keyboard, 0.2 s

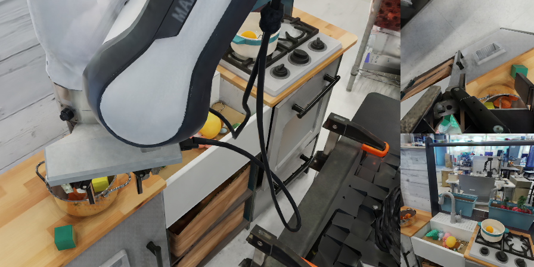R -119 487 352, 0 100 -2, -96 -1 -27, 62. Camera 823, 0 72 69, 100 0 0

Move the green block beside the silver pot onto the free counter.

> a25 f13 w2 x1
